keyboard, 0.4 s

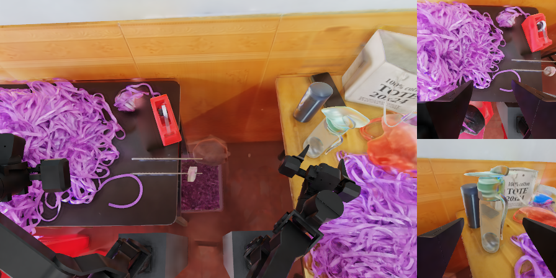R 292 663 210, 43 17 89, 90 0 -44, 86. L -368 556 146, -1 90 44, 100 -1 5, 56. Camera 815, -1 93 36, 100 1 0

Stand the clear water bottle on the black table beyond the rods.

R> d6 f27 w8
